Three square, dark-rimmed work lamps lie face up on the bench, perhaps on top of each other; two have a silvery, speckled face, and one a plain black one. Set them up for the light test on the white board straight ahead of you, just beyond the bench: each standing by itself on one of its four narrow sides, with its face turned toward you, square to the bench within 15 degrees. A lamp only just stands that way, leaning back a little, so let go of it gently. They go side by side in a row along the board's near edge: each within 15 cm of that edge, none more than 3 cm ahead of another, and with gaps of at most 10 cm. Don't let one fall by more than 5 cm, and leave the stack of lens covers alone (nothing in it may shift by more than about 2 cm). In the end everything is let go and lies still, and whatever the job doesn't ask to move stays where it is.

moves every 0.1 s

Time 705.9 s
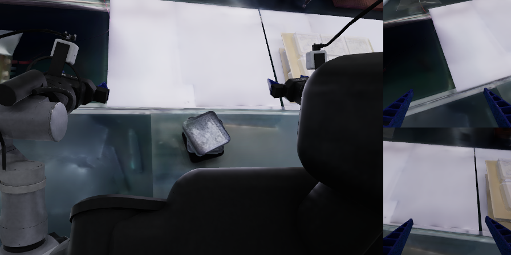C563 R600660374484558580598497521104e616656270 L463665360515561578598500481103e461649249

R496502497496498502493
R491504494492495505493
R484506489485491510462e525490526
R478510483479487514466e531486533
R476512481475485514465
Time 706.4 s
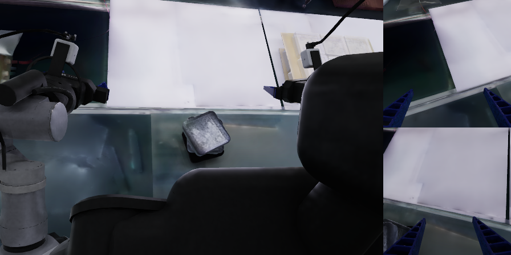C563 R590664366461572558591521535063e624652281 L463665360515561578598500481103e461649249

R474513481473484516482
R473511481473484517491e514481534
R473512481472484517500e516479531
R473514479471483517500
R471514478471483517500
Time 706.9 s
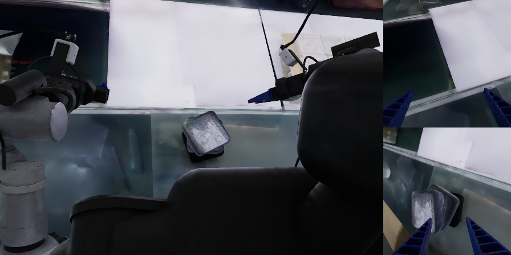C563 R577670356430571509568562540050e628644296 L463665360515561578598500481103e461649249

R472513478473485516500
R472513478474485515500
R479511484481489510500
R487508490487493506500
R494503495494497503500
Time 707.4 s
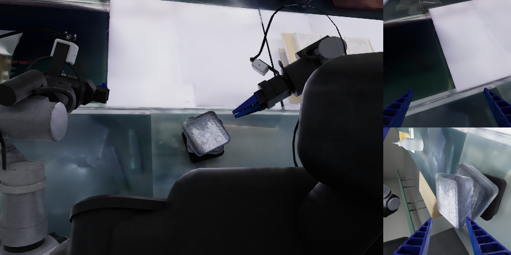C563 R564675347419548468542587524050e623634310 L463665360515561578598500481103e461649249

R499501498
hold
hold
hold
R498504499
R496509498
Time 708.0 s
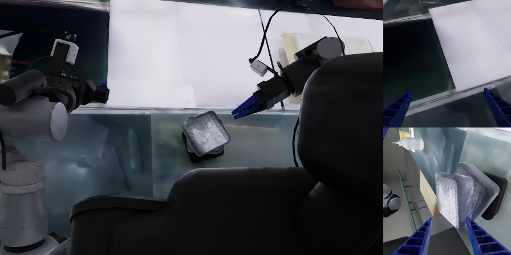C563 R564676347419548468543587523050e623634311 L463665360515561578598500481103e461649249

R492518495
R489524493e498500500
R488525492499499500500e498499501
R491526492
R490517494
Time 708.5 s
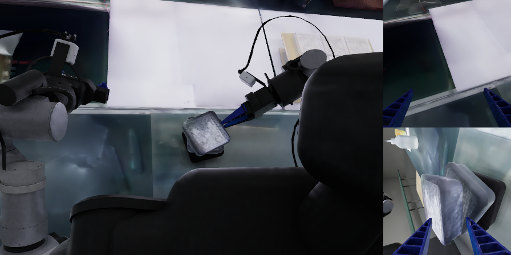C563 R559687344419548467542588523050e622635310 L463665360515561578598500481103e461649249

R489510494
R490506494
R489503493
R491501495e504499499
R494501496e506497501
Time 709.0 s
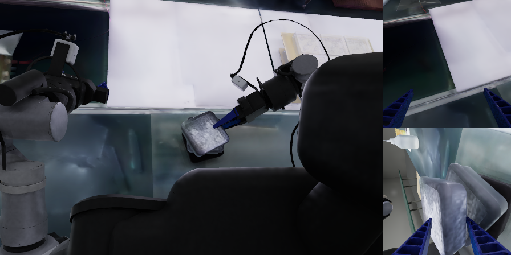C563 R554689341418547467542588523050e621637308 L463665360515561578598500481103e461649249

R500503497500499499491
R500502499500499500491
R500501500500500500474
R499500501500500500476
R499500500500500500476
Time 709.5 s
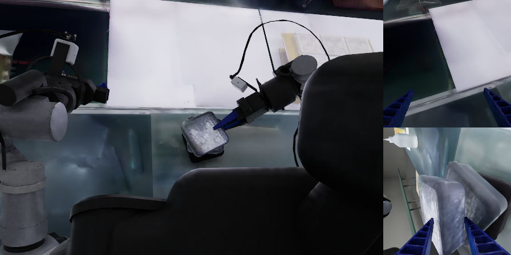C563 R554689341419548466542588523045e622636309 L463665360515561578598500481103e461649249

R499500500500500500476
hold
R499495500
R499491500
R500483500
R500478501e514494501
R500484501e511494502
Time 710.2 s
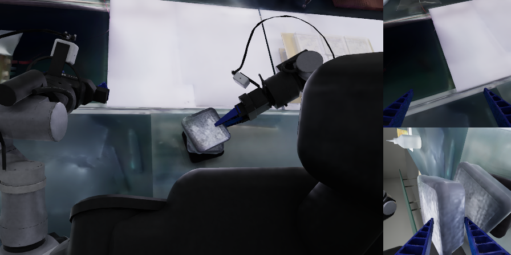C563 R554684341419548467542588523045e625635308 L463665360515561578598500481103e461649249

R501496500
hold
R500498500
R499498500
R499498500
R500498500
R500498500
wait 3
R504497505502497497490 L509503498497501497493
R509495511504494495490 L518506495493503493493
R518491522508489489490 L537513491486506486460
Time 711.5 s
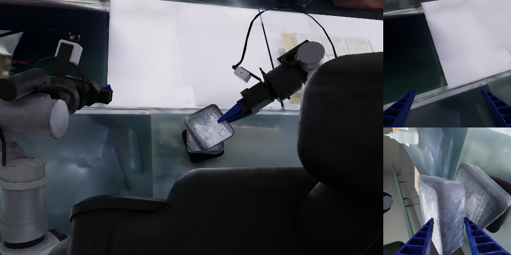C563 R557681344424554463545584530045e623630313 L469667358522565572597490479091e460648252

R526489529511484484490 L549518487481507481463
R528484536515481483490 L559520485477509477465
R528485537516481482490 L562521483475510475483
R525486535517481483490 L562522483474510475493
R524486534518481484490 L563522483474510474500
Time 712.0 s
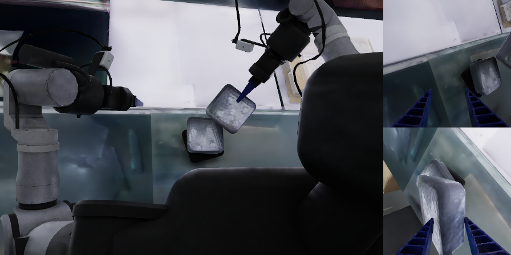C563 R570675361458582462549556567045e610607328 L500678349561571535579442479050e463648267

R523488531520481486490 L561521484476509476500e507497526
R521489531521480487490 L559521484477508477500e508497523
R520494529522479489490e525492500 L550521485480507482500
R518496528523480491490e532493499 L547517487482506484500
R522508526524479491490 L534511490488505488500
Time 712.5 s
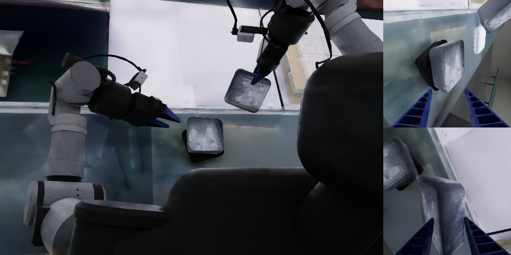C563 R580670377484598489527515595045e616601328 L526686342586551503551414496050e469648278

R517518525524479493490 L522508493492503492500e504497511
R515529522522480496490 L510504497496501497500e495496505
R514534522520481497490 L502503499
R514535519515486498490
R511532518512490499490
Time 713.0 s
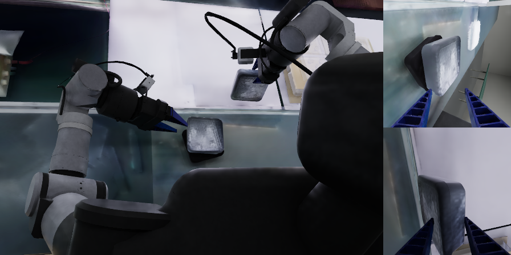C563 R587684389488597520496479598045e630608323 L531688340588547499547412500050e470647280

R510525516508494500490
R508521512503497500490
R506514510 Le492496500
R504511506 Le491495500
R503509504 L499502499
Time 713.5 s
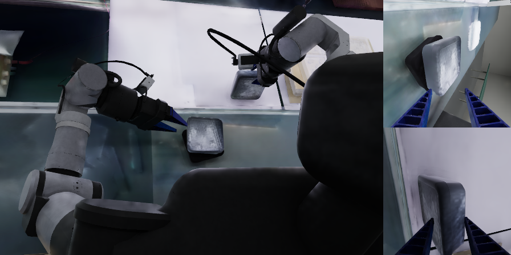C563 R589692394487596524492475596045e630611322 L530688341588547499547412500050e468646280

R502508502
R502506501
R502504500e501495501
R502503500e502495501
R504501502
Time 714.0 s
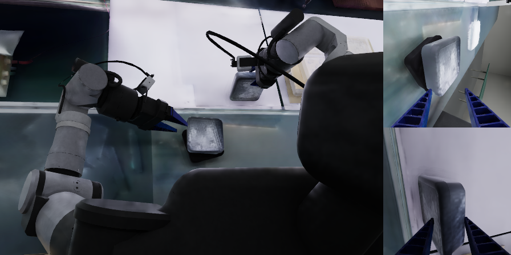C563 R589694394487596524492475597045e629611323 L531688340588547499547412500050e468646280

R503501502
R502500502
R502500502
R502500501
hold
